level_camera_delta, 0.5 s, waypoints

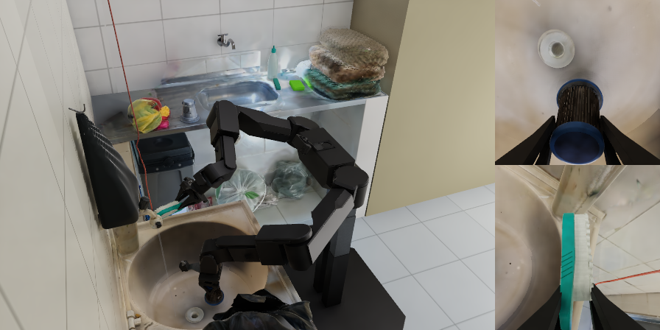R -246 992 1201, -76 60 -25, -57 -43 70, 23. L -126 1206 1014, -2 100 1, 11 -1 99, 47. Base. Camera 1097, 0 56 83, 100 0 0

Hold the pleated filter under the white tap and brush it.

R512486463542460534477 L495445494503503520456 B500500500
